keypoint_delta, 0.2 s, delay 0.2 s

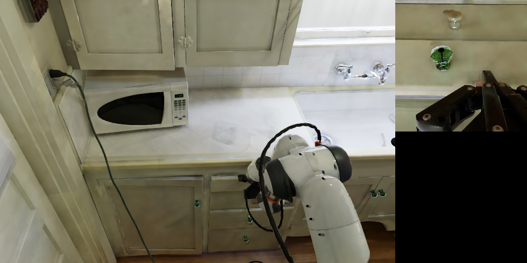R 240 1169 902, -1 88 47, -100 1 -5, 0. Camera 1064, 0 69 73, 100 0 0

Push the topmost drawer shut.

R500508514496498504496498504
